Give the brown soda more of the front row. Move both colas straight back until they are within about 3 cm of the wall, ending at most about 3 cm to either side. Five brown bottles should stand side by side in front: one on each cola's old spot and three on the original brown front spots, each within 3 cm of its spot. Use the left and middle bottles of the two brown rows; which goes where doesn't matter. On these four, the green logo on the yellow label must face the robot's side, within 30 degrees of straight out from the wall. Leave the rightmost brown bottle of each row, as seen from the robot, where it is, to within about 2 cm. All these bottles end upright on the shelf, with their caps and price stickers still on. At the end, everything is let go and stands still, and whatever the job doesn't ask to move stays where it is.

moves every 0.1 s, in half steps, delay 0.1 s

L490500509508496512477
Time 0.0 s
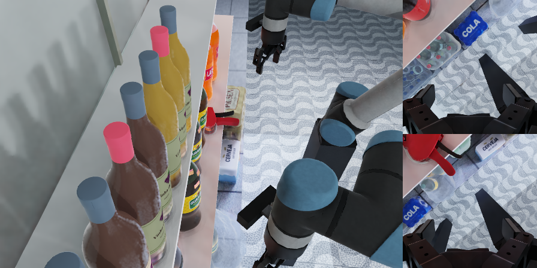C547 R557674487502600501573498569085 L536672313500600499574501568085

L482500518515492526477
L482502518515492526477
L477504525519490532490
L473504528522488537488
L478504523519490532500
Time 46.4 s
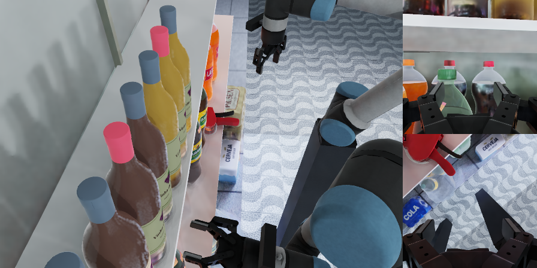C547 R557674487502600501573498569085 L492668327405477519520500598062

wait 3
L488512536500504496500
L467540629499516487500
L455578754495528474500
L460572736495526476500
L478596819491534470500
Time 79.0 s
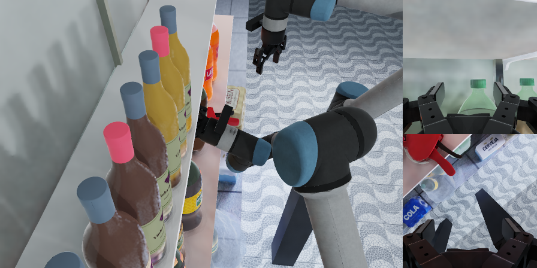C547 R557674487502600501573498569085 L474664423409472530531500595062

L463502532
L480504518
L490504509
L494506504
L497506503
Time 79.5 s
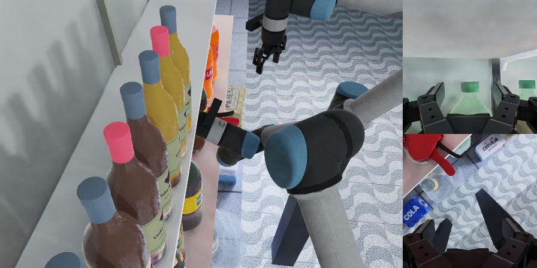C547 R557674487502600501573498569085 L468663428409472530531500595062

L497504503
L499504502
hold
hold
hold
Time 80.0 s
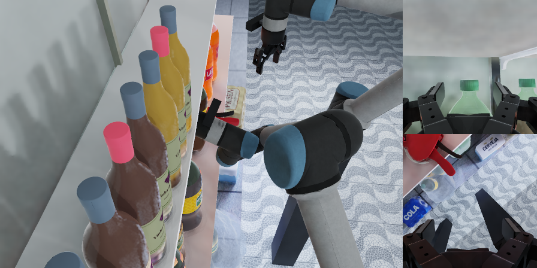C547 R557674487502600501573498569085 L467664429409472530531500595062

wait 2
L472498510
L421498528
L394496537
L405498532
L431498521
L459500511
L479500504
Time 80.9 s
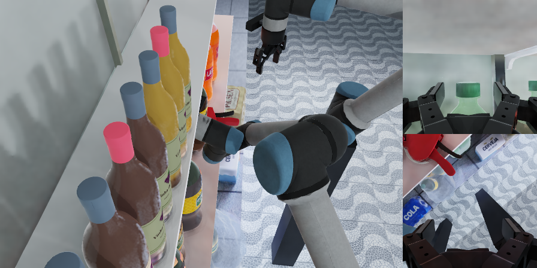C547 R557674487502600501573498569085 L456664433409472530531500595062

L490500503
L495500502
hold
hold
hold
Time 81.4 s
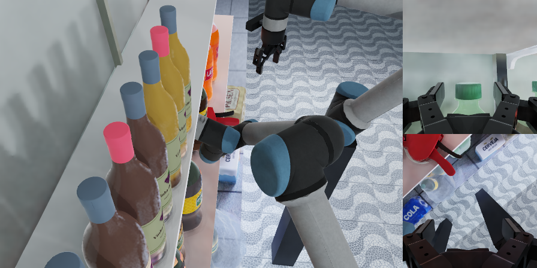C547 R557674487502600501573498569085 L454664434409472530531500595062

hold
hold
L501500498501502498460
L501500498501502498460
L501500498500502500460
hold
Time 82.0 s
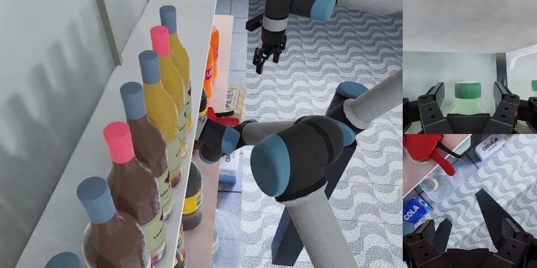C547 R557674487502600501573498569085 L454664434409473530532500595056

L501496498500500500460
L498496499500500500464
L500486500500500500470
L500478500500500500470
L500478500500500500470
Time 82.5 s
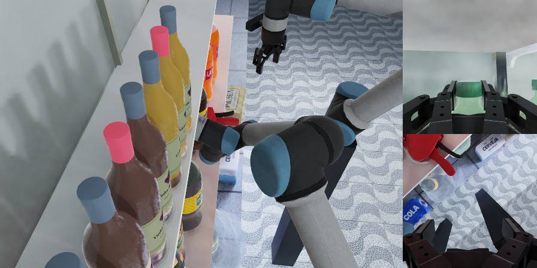C547 R557674487502600501573498569085 L454664434409473531532500595030

L500478500
L501480498
L501480498
L501482498
L501482498
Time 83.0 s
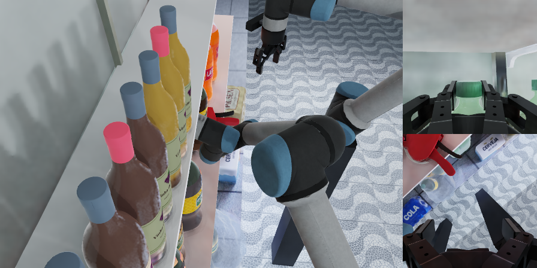C547 R557674487502600501573498569085 L453664434409474531532501595030

L501484498
L501486498
L501488498
L501492498
L502496501
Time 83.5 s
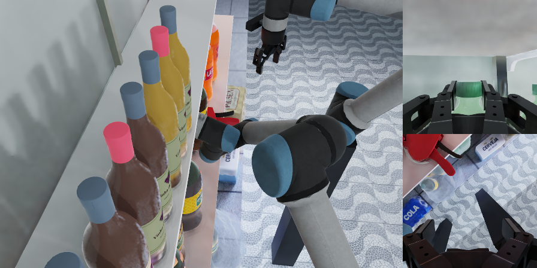C547 R557674487502600501573498569085 L454662434409473531532501595030

hold
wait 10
L510504497500502500490
L522504494500506500490
L534504490500510500490
L541500489500512500490
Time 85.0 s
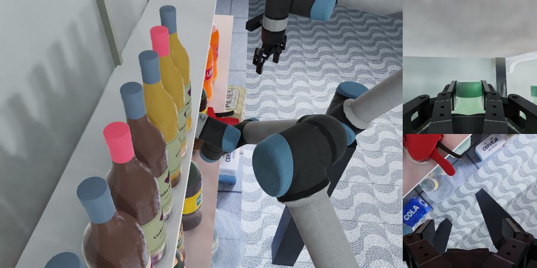C547 R557674487502600501573498569085 L455662434409473532533500595030

L546496488500512500490
L548494487500514500490
L549494485500514500490
L549494485500514500490
L549494485502514501490
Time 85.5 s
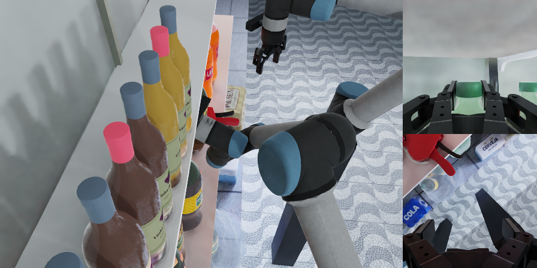C547 R557674487502600501573498569085 L461662432411473537539501592030

L549494485502514501490
L551494486502514501490
L549494485502514501490
L551494486500514500490
L549496485500514500490
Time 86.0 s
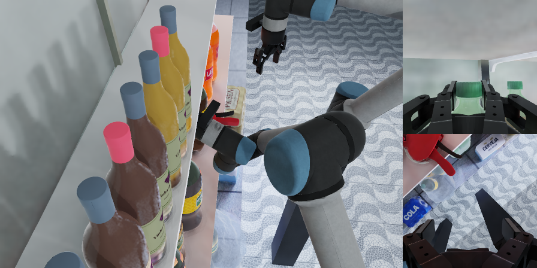C547 R557674487502600501573498569085 L468662430414473543545500589030

L549496485500514500490
L547496487500514500490
L539496488502512501490
L535496488502510501490
L532496489502510501490
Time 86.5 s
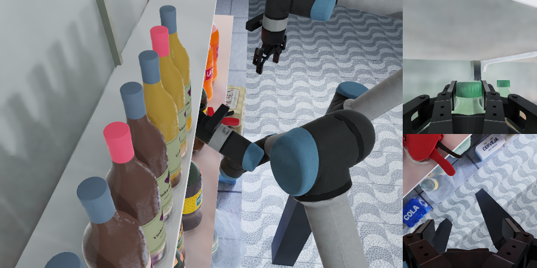C547 R557674487502600501573498569085 L475662429417473549551501586030

L532498491502508501490
L530498491500508500490
L529498492500508500490
L527498492500508500490
L525498493500506500490
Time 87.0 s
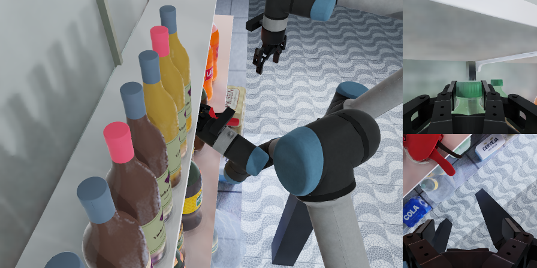C547 R557674487502600501573498569085 L479662428419473553554501584030

L521498491502506501490
L518498492
L518498492
L516498493502504501490
L516500493
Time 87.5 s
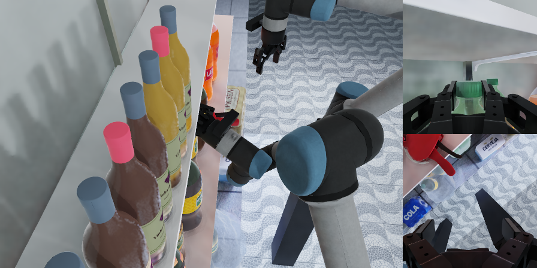C547 R557674487502600501573498569085 L482663427421473555557501582030

L513500495500504500490
L513500495
L511500494
L510498496500504500490
L510498496
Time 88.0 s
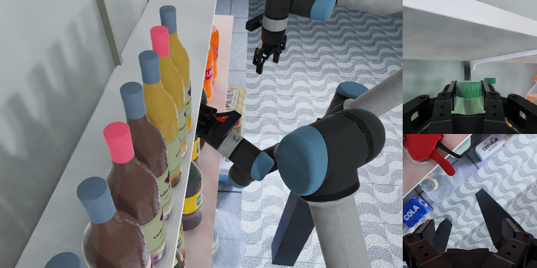C547 R557674487502600501573498569085 L483663427421473556558501582030

L510498496
L510498496
L509498495
L507500494
L506502496
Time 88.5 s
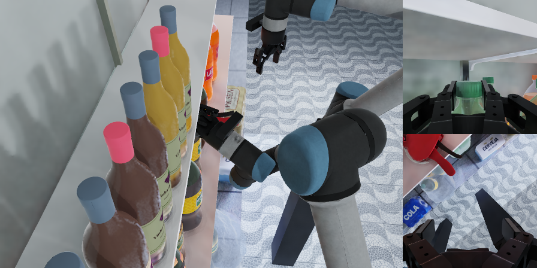C547 R557674487502600501573498569085 L485663426422473557559501581030

L504504495
L503504497
L502504496503502499532
L501506498501502498532
L501506498501502498532
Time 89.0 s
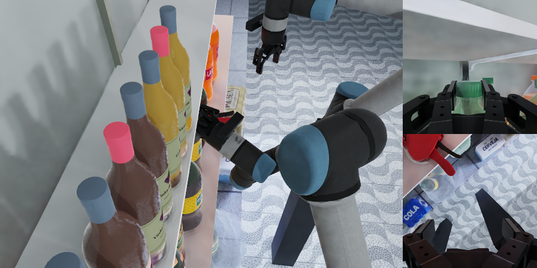C547 R557674487502600501573498569085 L485663426422473557559500581030

L501506498500502500532
L499506497500500500528
L499508497498500499513
L499510497
L498510499
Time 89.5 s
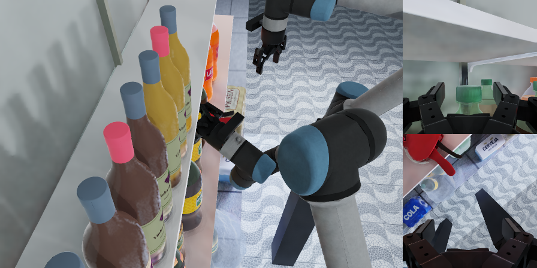C547 R557674487502600501573498569085 L486663426423472557560500580061

L498510499
L497506501
L499504502
L499504502
hold
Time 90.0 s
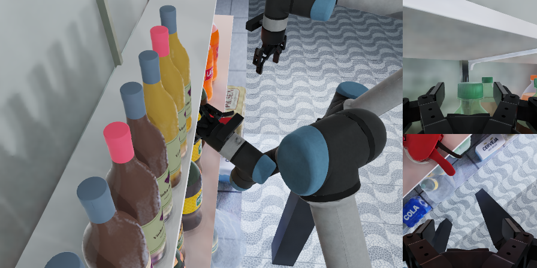C547 R557674487502600501573498569085 L485664426423473557560500580062

hold
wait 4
L526498485
L579498448
L630498408
L643494394
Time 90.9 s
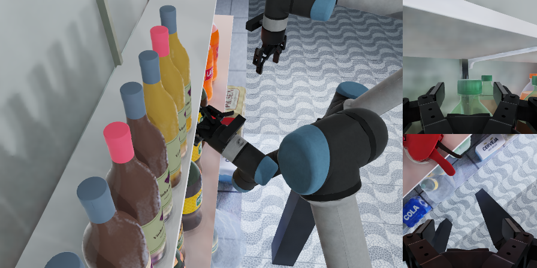C547 R557674487502600501573498569085 L488665424423473557559500580062

L613494412
L575494438
L540494465
L521494480
L510494491
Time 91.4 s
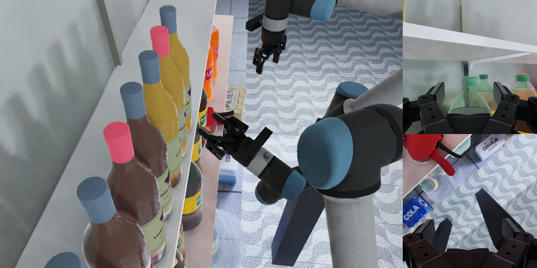C547 R557674487502600501573498569085 L503665413423473557559500580062

L506494496
L503494497
L503496499
hold
hold
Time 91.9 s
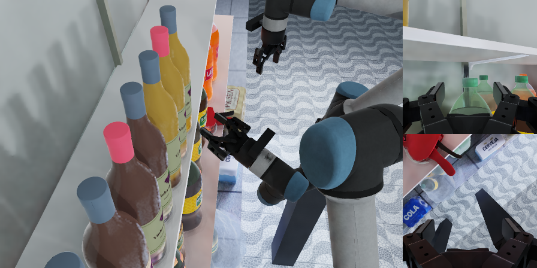C547 R557674487502600501573498569085 L504664412423473557560500580062

hold
hold
hold
hold
hold
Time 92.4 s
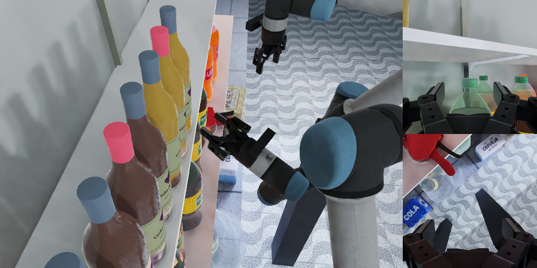C547 R557674487502600501573498569085 L505664412423473557560500580062

hold
hold
hold
hold
hold
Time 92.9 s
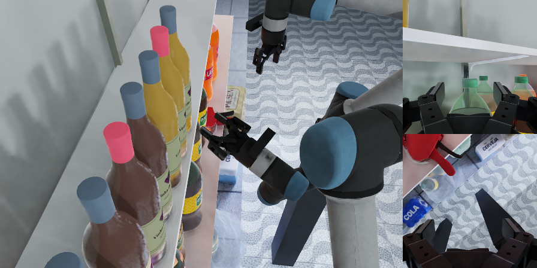C547 R557674487502600501573498569085 L505664412423473557560500580062

hold
hold
hold
hold
hold
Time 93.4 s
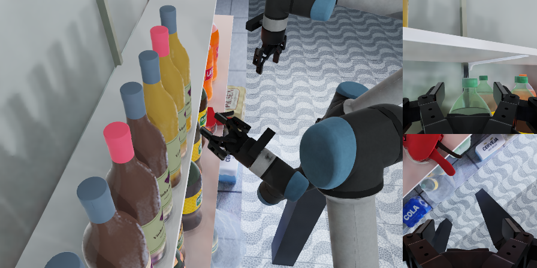C547 R557674487502600501573498569085 L505664412423473557560500580062

done
